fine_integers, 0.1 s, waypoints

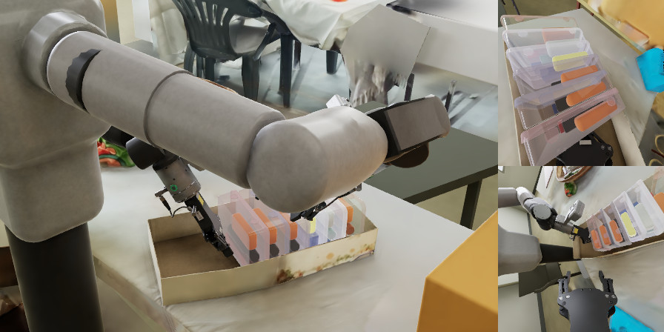R 285 -252 220, -28 67 -69, 65 -40 -65, 70. L 296 -98 25, 27 -47 -84, -61 -76 23, 0. Camera -326 -899 818, 55 66 -51, 76 -64 0
28513,-25244,22045,-21204,-9737,-298,6975,29617,-9758,2470,25693,-8176,5862,0

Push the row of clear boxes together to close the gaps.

28355,-25193,21892,-21254,-9677,-281,7038,30009,-9772,2655,25710,-8064,5980,0
